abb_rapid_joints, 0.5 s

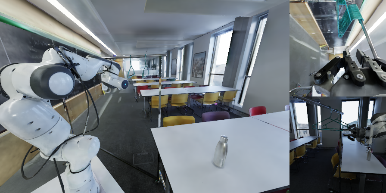R joints 39 -25 -12 -132 102 121 -20, 398 -413 647, 99 -9 7, -8 -6 100, 24. Camera -514 35 732, 65 -70 -28, -74 -67 -3
MoveAbsJ [39.2,-25.1,-12.2,-131.9,101.8,121.5,-20.4], vmax, fine, tool0;
g_MoveTo 24.0;

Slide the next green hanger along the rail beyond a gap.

MoveAbsJ [43.0,-22.3,-3.4,-129.1,111.6,132.2,-24.8], vmax, fine, tool0;
g_MoveTo 24.5;
